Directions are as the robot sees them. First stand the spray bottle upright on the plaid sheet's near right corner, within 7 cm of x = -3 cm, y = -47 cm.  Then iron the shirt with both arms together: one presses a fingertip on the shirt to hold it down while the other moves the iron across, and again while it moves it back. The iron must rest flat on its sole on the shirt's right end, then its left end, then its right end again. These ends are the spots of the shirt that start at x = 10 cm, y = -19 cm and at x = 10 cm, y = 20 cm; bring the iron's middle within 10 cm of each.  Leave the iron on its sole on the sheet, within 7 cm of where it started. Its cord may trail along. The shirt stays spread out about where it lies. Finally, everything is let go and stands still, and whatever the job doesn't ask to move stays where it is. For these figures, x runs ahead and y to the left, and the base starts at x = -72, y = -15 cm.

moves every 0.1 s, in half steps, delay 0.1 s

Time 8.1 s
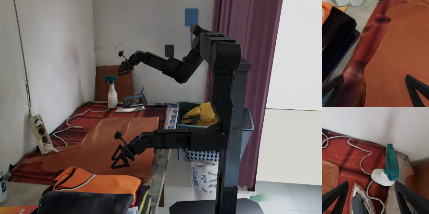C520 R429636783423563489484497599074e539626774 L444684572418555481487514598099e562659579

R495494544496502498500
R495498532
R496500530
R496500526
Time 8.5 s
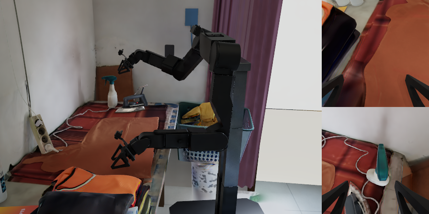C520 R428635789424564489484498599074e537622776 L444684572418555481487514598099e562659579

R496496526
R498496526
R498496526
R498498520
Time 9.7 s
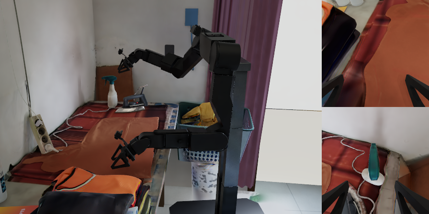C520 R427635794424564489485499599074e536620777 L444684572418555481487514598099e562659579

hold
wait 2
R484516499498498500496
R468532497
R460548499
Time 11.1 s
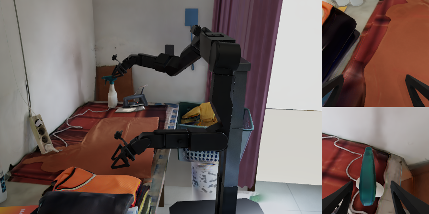C520 R416645795423563488484498599060e525616775 L444684572418555481487514598099e562659579

R485524485
R487524485
R489522485
R493516485498498498460
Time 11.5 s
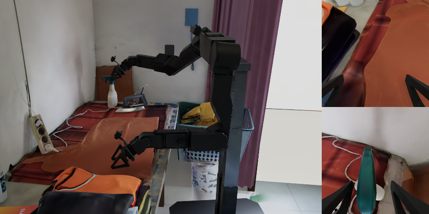C520 R414647794424563488484499599060e523615775 L444684572418555481487514598099e561659579

R495512486498498498460
R495510486498498498460
R495510488500498498475
R495510486500498500477
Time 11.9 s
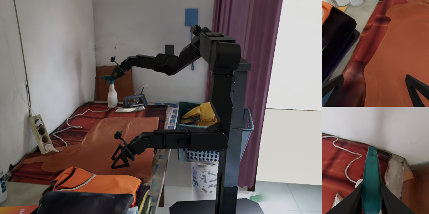C520 R414648794424564488484499599024e522615774 L444684572418555481487514598099e561659579

R497510488500498498477
R499510490500498498477
R499508492
R500506494
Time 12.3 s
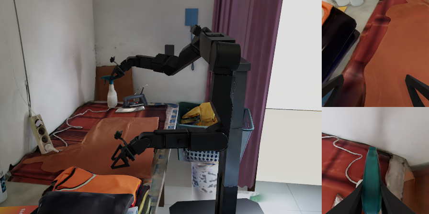C520 R413648793424563488483499599024e522615774 L444684572418555481487514598099e561659579

R500506496
R500506496
R500506496
R500506496
R502506496
R502506498
R500504498
R500476494
R501454492
R501438468
R502432450499498510490
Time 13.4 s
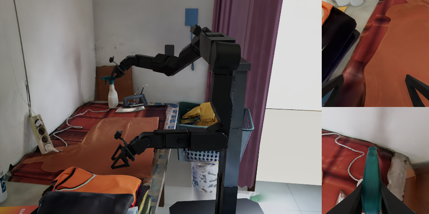C520 R414647791428568487483500599023e522616773 L444684572418555481487514598099e561659579

R503428440501494514490
R501432438501494512490
R505436438503496512490
R507438434503496512490
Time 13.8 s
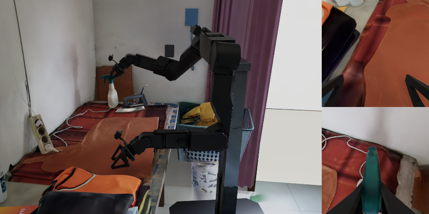C520 R415642778428568485481501598023e524623770 L444684572418555481487514598099e561659579

R505450456501496510490
R503450458501496512490
R510450455501500508490
R511444437501496510490
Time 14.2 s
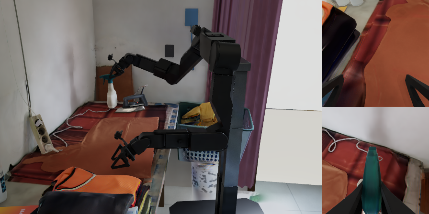C520 R416639767428568485480500598023e525628766 L444684572418555481487514598099e562659579

R506452450501494512490
R513456457501496510490
R526460456502498506490
R531454438501496510490
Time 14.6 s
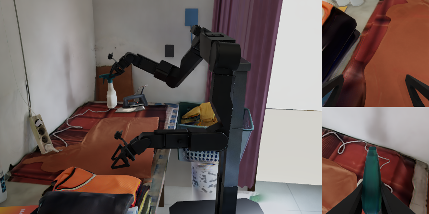C520 R418635757428567483478500597023e525632762 L445684572418555481487514598099e562659579

R520458455499496510490
R535464469501496510490
R552468476501498508490
R567470465501496508490e555512516
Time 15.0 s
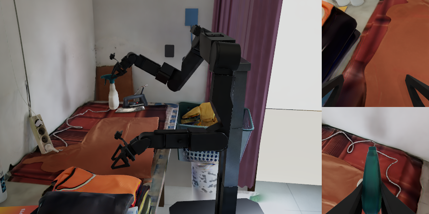C520 R423634747428567482475500597023e528636759 L445684571418555481487514598099e562659579

R540470473501496510490e536498521
R547472488505494508490
R564478503504496506490
R582476507503498508490
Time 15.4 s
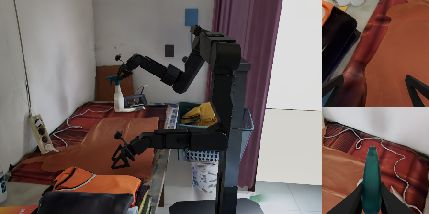C520 R433634740428566478472502596023e536639760 L445684571418555481487514598099e562659578

R553478508503500506490e555486535
R549474514505498508490e555476543
R560474525507494509490
R578482528505496506490
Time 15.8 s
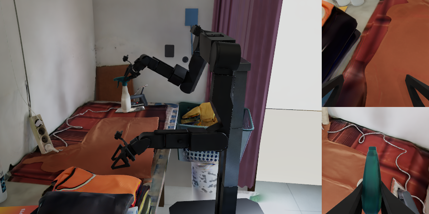C520 R444635740428566477471502596023e547639764 L445684571419555481487514598099e562659578

R550486522504498504490
R544476526503498508490
R551472534505496510490e568466534
R571484546507498507490e587460535
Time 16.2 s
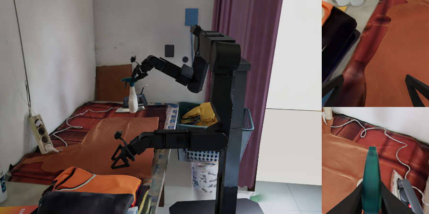C520 R454637744428565475470503595023e560638766 L445684571418555481487514598099e562659579

R548486532508496503490
R540478529503498506490
R548474532503496508490
R566486547506498504490
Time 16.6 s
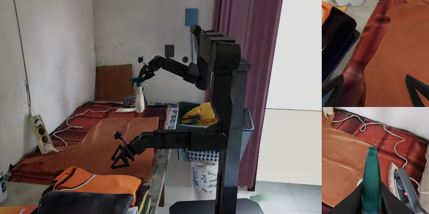C520 R465639750428565475468502595023e572635769 L444684572418555481487514598099e561659579

R542486529504496502490
R536480529504498506490
R546482532503496508490
R565496547504498502490
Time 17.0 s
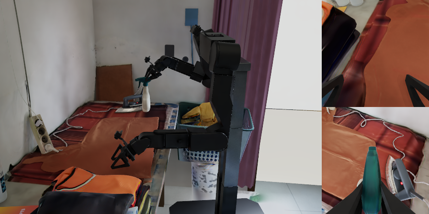C520 R475640755428565474466501594023e583631769 L444684572418555481487514598099e561659579

R542496531
R528502530
R526504526
R532510529
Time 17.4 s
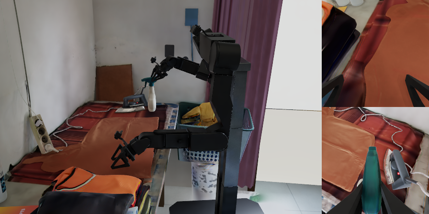C520 R483642760429565473464500593023e592628768 L444684572418555481487514598099e561659579

R528512526500500500490
R518500522
R509500519
R503500512
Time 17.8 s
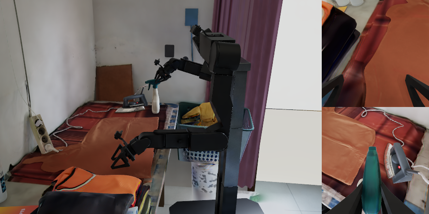C520 R489646763430565471463501593023e597628766 L444684572418555481487514598099e561659579

R499504510
R499502508
R498502506
R497508508
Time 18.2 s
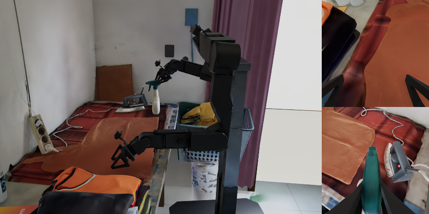C520 R489648763429564472463500593023e598628765 L444684572418555481487514598099e561659579

R499508510
R501508512
R501506512
R499506512
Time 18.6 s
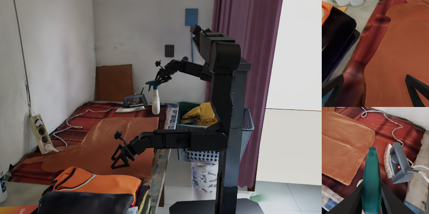C520 R489648763428563471463499593023e598629764 L444684572418555481487514598099e561659579

R501506512
R501506512
R501506512
R499506512
R499506512
R501506512500502498538
R501506512500502498538
R499506512500504498532
R498494502502500500512
R498494498
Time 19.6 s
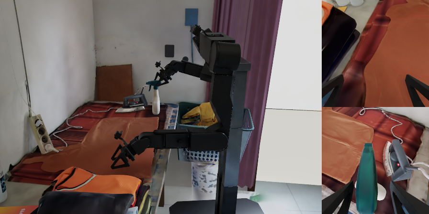C520 R489650764429564472464500593058e598629764 L444684572418555481487514598099e561659579

R498492498
R496492498
R498468498
R498444500
R486408501504496502500
R479396508506496498500
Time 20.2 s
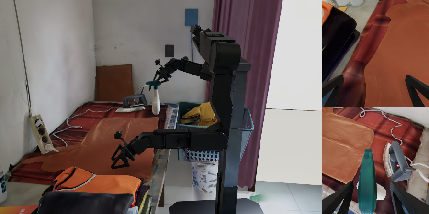C520 R489644765429565472465503594058e597627767 L444684572418555481487514598099e561659579

R457434515511492493500
R440478521513492487500
R430508527509494483500
R452504524505498490500
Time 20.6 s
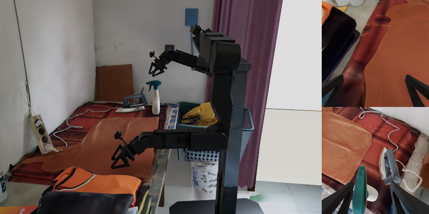C520 R481634767435571473461499592058e588617778 L444684572418555481487514598099e561659579

R454508526505498490516
R444520528507498485516
R427518536510498481510
R451502530509500491500
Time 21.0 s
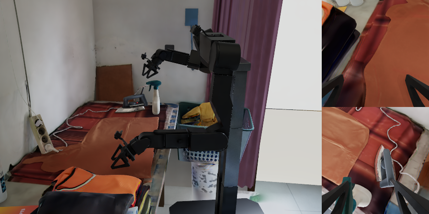C520 R471638771443578474458500591073e576610785 L444684572418555481487514598099e561659579

R462522527507498485500
R458544523510496477500
R455534531512496479500
R464530529514498481500
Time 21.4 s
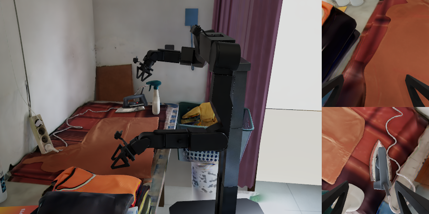C520 R463644774454586477455500589074e562603789 L444684572418555481487514598099e561659579

R476546524512498477500
R479546516510496479500
R485522517507500491500
R487518511503502492500
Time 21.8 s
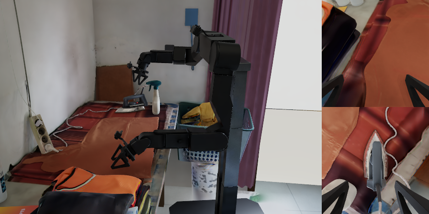C520 R458651777467593483452499588074e551601790 L444684572418555481487514598099e561659579

R494526506505500488500
R490526503503500490500e472500496
R492520501502498494500e478494498
R494516506502498494500
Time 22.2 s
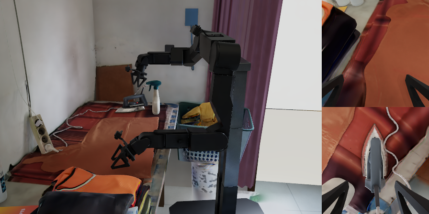C520 R458656778474595486451500587074e547601789 L444684572418555481487514598099e561659579

R491508509502500494500
R491508511504502494500
R492514503502500494500
R494514498e484492499
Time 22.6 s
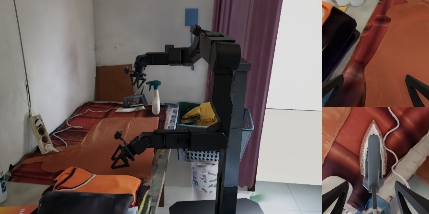C520 R457658779478597488450499587074e544601788 L444684572418555481487514598099e561659579

R492506499e490488501
R500500506
R495488512
R493486511
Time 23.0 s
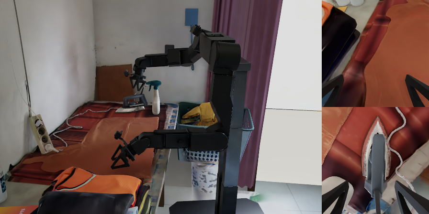C520 R457662777481597488448501586074e542601788 L444684572418555481487514598099e561659579

R493488509
R493488509
R495490508
R498494506
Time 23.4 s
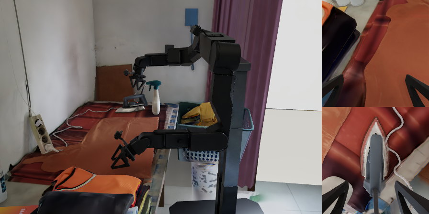C520 R457661778480597488449500586074e542601788 L444684572418555481487514598099e561659579

hold
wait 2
R492520497500502500496
R484540495
R483562489
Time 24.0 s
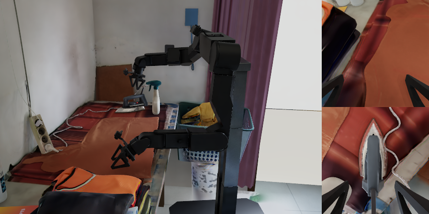C520 R455661780478597489451499587072e541601788 L444684572418555481487514598099e561659579

R486570477498502496500
R489562481
R489542487
R491536491
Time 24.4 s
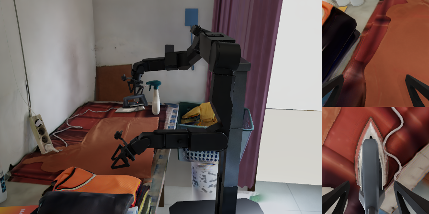C520 R452671778479597489452499588070e538607785 L444684572418555481487514598099e561659579

R493534487
R495532486
R495528486498500498500
R495526488
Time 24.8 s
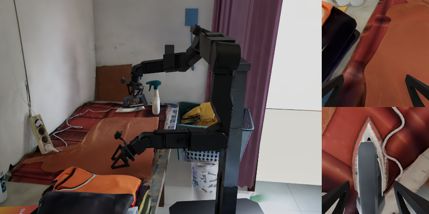C520 R451675778479597489453500588070e535609783 L444684572418555481487514598099e561659579

R495526488
R497528486
R497524486
R499518486500498498480
